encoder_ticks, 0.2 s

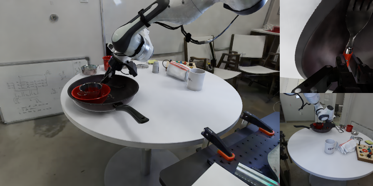R joints -20 66 38 -87 -4 162 -66, 744 217 29, 26 52 -82, -89 45 0, 14. Camera -36 470 399, 76 -46 -46, -51 -86 2
1824,2804,2475,1053,2001,3897,1295,14

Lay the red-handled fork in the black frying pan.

1824,2804,2475,1052,2003,3897,1294,0
